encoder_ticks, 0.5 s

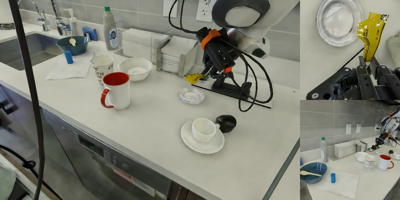R joints -25 42 -15 -82 41 114 -23, 632 -334 82, 23 38 -89, 49 75 45, 16. Camera 66 -431 398, 66 40 -63, 51 -86 0
1765,2524,1879,1112,2514,3348,1785,16

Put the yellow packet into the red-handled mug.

1984,2172,1804,623,2361,3735,1940,0
